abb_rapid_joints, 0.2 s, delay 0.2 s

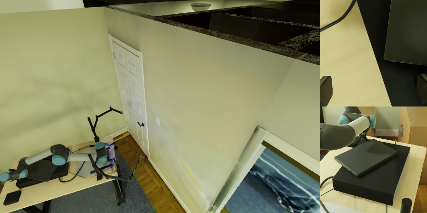R joints -173 -30 43 -117 -119 112, 891 130 31, 28 -45 -85, -89 22 -40, 85. Camera -422 1311 1686, -20 -75 -63, -97 26 0
MoveAbsJ [-172.7,-30.0,43.2,-117.3,-118.5,112.3], vmax, fine, tool0;
g_MoveTo 84.8;

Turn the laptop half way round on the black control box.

MoveAbsJ [-173.6,-31.1,45.2,-118.1,-118.6,112.5], vmax, fine, tool0;
g_MoveTo 85.0;
